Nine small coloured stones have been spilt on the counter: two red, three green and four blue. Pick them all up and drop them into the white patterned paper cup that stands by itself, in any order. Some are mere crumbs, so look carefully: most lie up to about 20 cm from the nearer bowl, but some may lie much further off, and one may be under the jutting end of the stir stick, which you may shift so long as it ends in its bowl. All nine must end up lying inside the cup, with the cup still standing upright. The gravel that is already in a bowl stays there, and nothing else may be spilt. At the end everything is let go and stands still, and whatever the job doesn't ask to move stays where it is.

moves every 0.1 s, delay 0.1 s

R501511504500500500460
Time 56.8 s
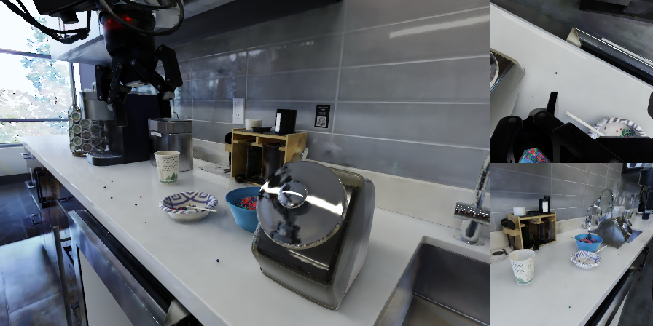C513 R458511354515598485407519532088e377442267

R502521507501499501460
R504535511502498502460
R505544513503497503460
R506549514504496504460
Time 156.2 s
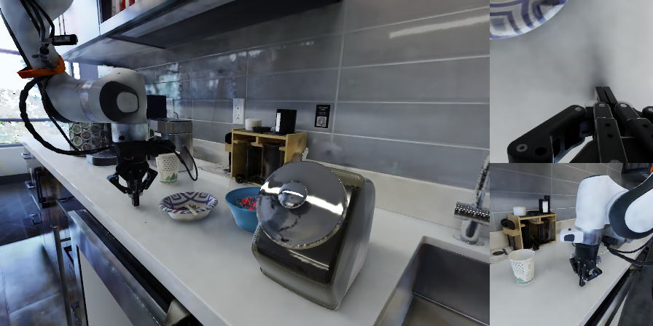C513 R424570415500600501425500433003e407430326

hold
R500486501
R500473503
R501456513
R502444522
R503441539
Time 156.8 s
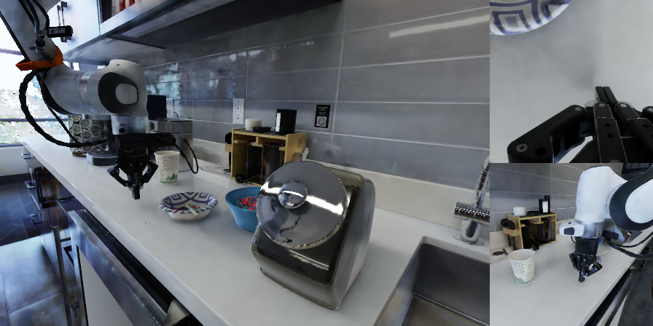C513 R425563417500600502425501434003e405430323

R504443552
R505456555497500501496
R506469554496500501496
R507480553495501501496
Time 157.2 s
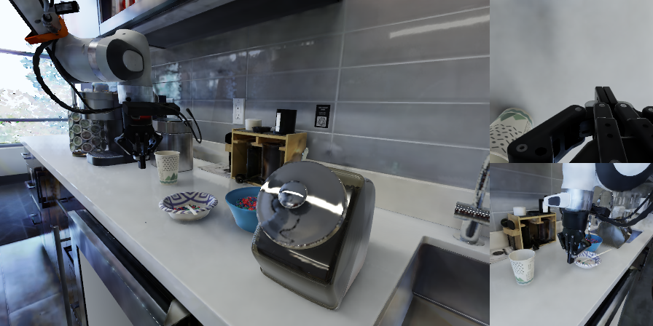C513 R426545429501600504426503433003e404429321

R507492543495501500496
R508495544495502499496
R509496546496502499496
R510493551496503499496
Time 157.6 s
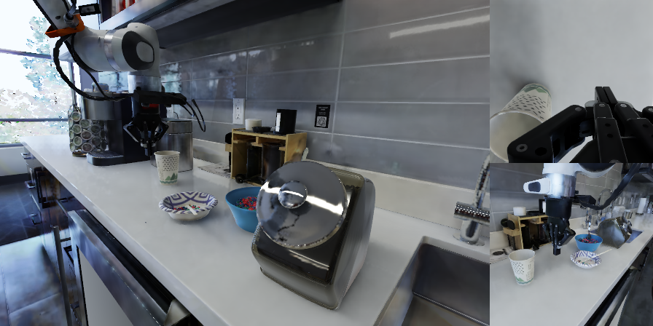C513 R427539441499600503427501432003e407431328

R509495544496503499496
R510499546496503498496
R510503545496503498496
R510505544496503498496
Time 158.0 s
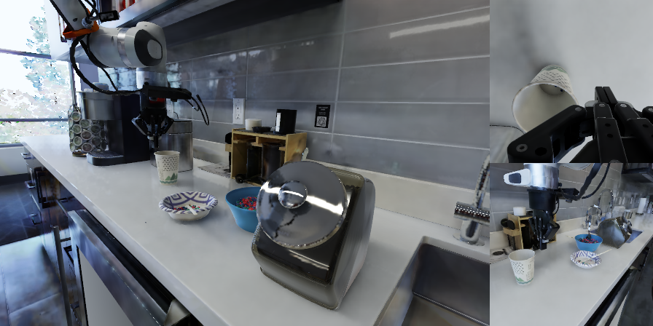C513 R428535452499600503427501431003e411435337

R510506540496503498496
R510507535496503498496
R510507526496504498496
R510511521496504498496
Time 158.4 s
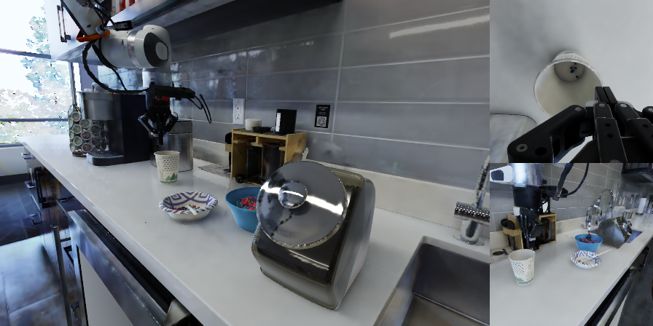C513 R428534461499600502428500431003e414439344

R510513517496504498496
R509515515497504498496
R509516514497504498496
R509516513497504497496
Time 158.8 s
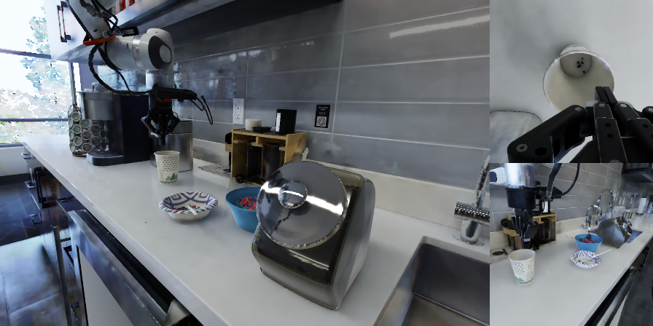C513 R429535465498600502428500431003e415441348

R509516513497503497496
R509515512497503497496
R509513510497504497496
R510511508497504497496
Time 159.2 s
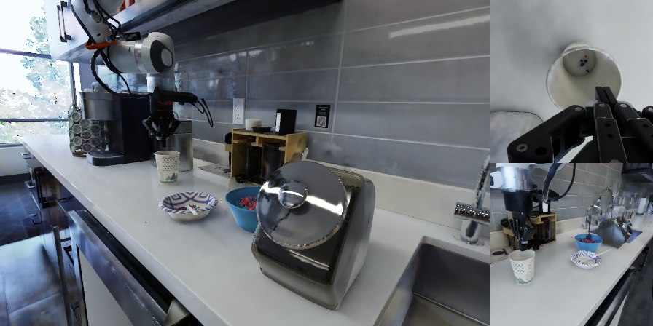C513 R429537467498600501428499431003e416443350

R510510507497504497496
R510509506497504497496
R509509505497504497496
R509509504497504497496
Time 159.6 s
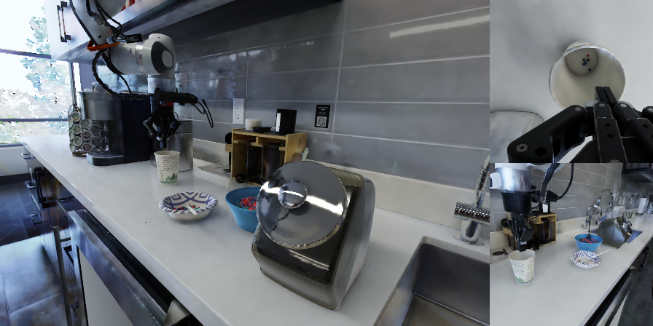C513 R429538468498600501427499431003e416444351

R507508504498503498496
R505506504
R503503502
hold
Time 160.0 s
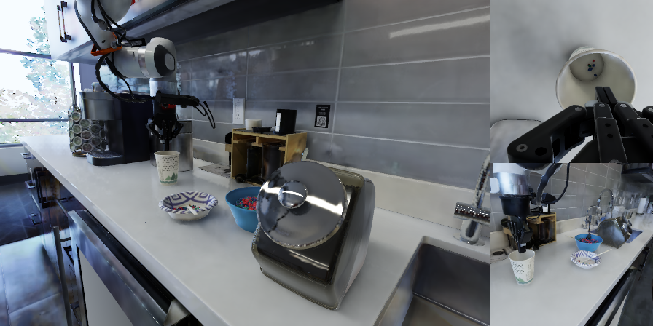C513 R431540469500600499426500433003e417445353

R500498499
R499497499
R499498498
R499499498
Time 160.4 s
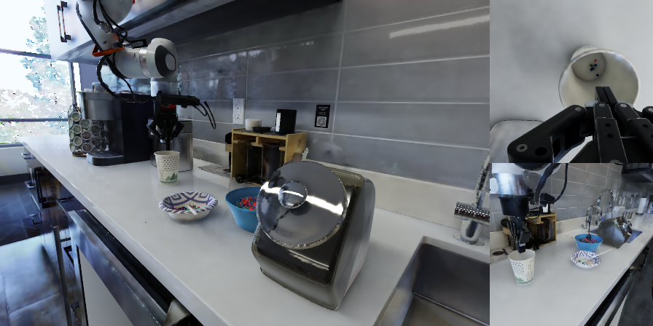C513 R431540469500600499425500434003e417446354

R500499498
R500499498
R500499498
R500499498
R500499498
R500499498
R500499498
R500499498
R500500498
R500500497
R500501498
R500501498
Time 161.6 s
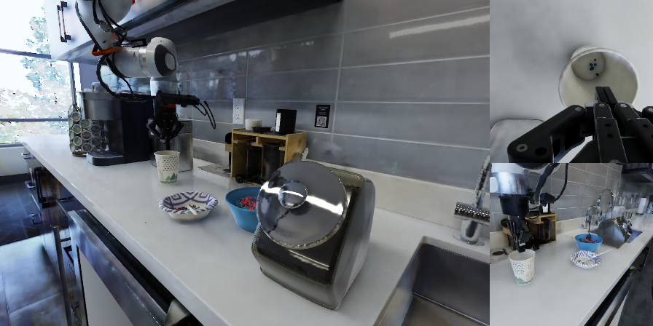C513 R431540469500600499425500434003e417446354

hold
hold
hold
hold
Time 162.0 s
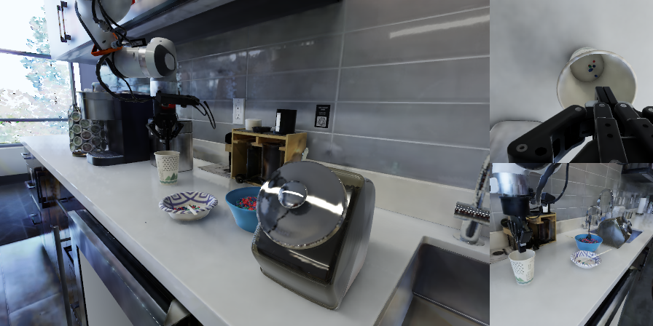C513 R431540469501600499425500434003e417445354

hold
R500511501
R500523501
R500524502
R500523505
R500516507502500500514
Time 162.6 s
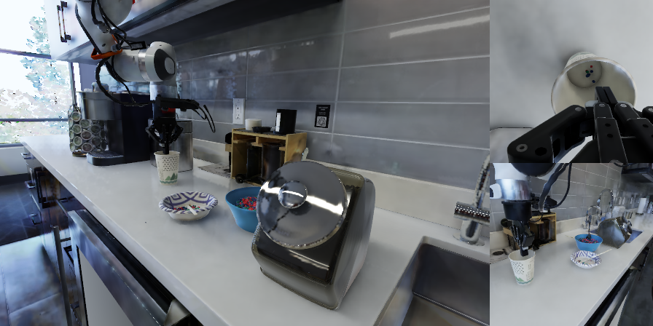C513 R431544467500600498425499434003e417445354

R500511508502500500509
R501507509502500500522
R501505509502500500513
R501491507502503500512
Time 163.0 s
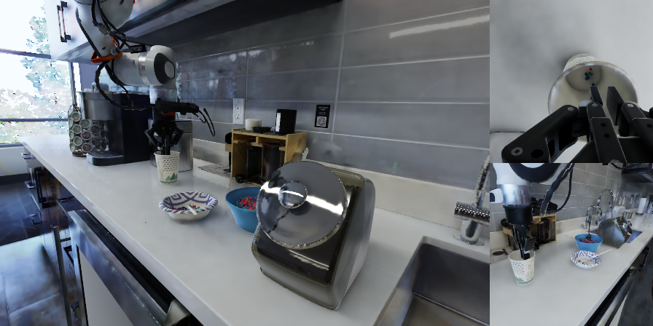C513 R431546467500600498425499434019e417446354

R501479503501506500500
R502472493501512500500
R502467482500517500500
R501474466499522501500
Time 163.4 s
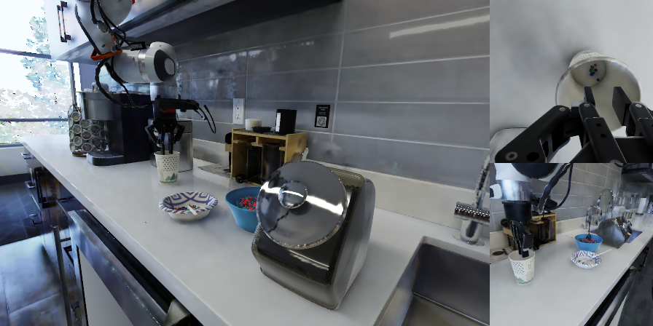C513 R432542468501600500421501438026e417445352

R499483452498525502500
R499494443498527502500
R499501440499528502500
R498502455500521501500
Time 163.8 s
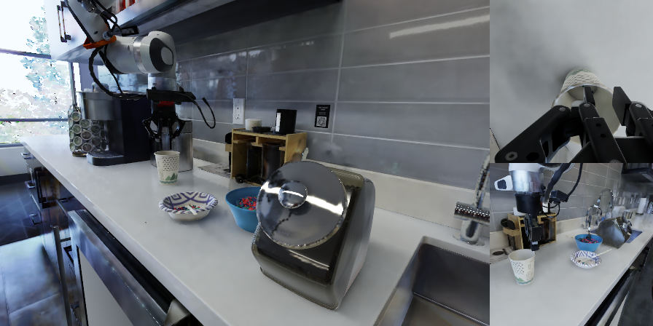C513 R434538458501600498409500459026e415439345

R497504457501521501500
R497506456501523501500
R498508452502526501500
R499509449502527501500
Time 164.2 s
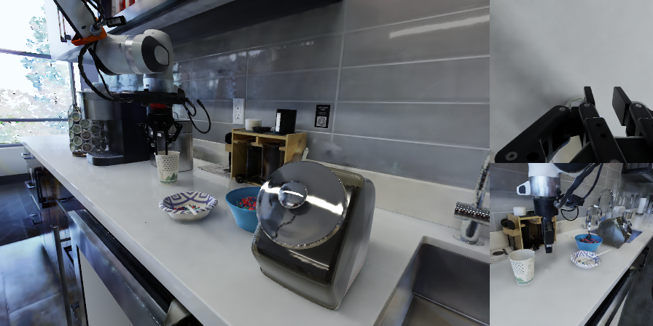C513 R434541445501600497402500480026e412434336

R499509448502528501500
R498509447502529501500
R498509448502529501500
R498509448502528501500
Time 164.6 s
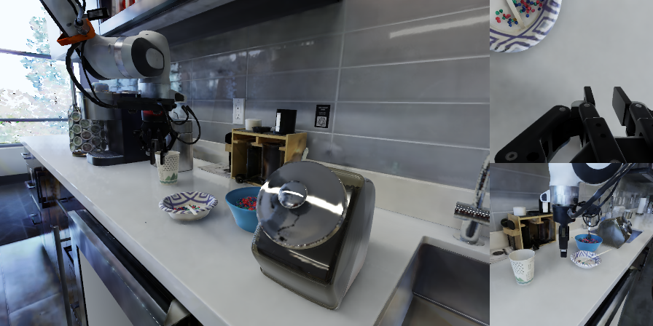C513 R435545431500600497400500508026e408431327

R500509449502528500500
R501508449502529500500
R502508450502529500500
R503507451502528500500
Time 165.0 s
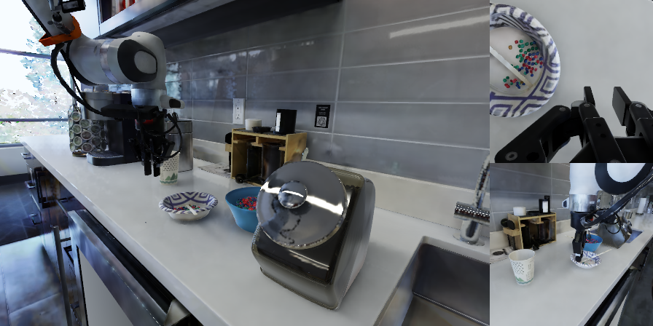C513 R437550417500600497406501535026e405429317

R505506452502528500500
R506506452503528500500
R506509455503528500500
R506512458503528500500
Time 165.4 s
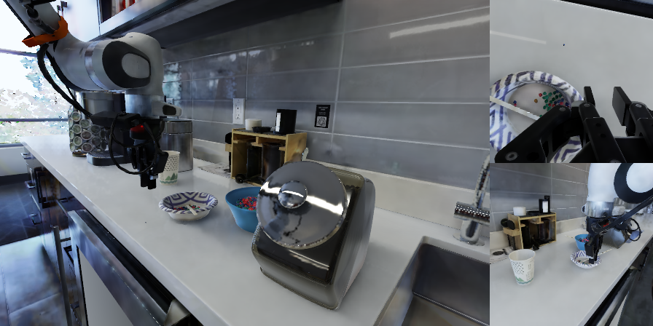C513 R439554402499600497420501560026e401428309

R503508471502520500500
R501512479502516500500
R500514486502514500500
R501516488502512500500
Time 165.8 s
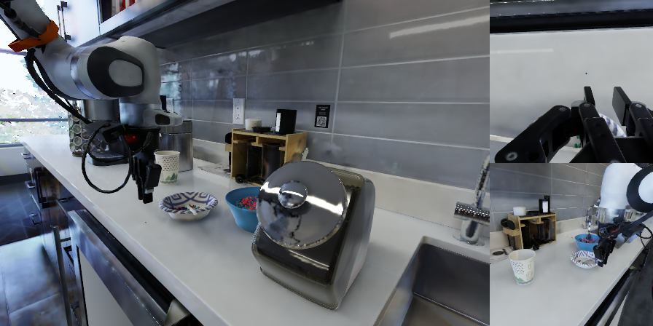C513 R441559393499600498434501575026e398428304

R500511492501509500500
R500510497501506501500
R500510501501504501500
R500510502
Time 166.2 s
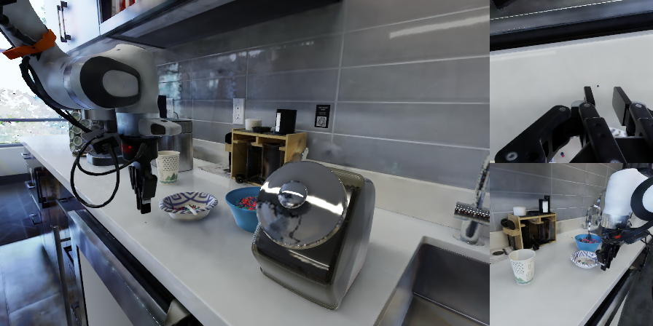C513 R441563389500600499439501580026e398428304

R500511503
R500511503
R500510503
R500509504
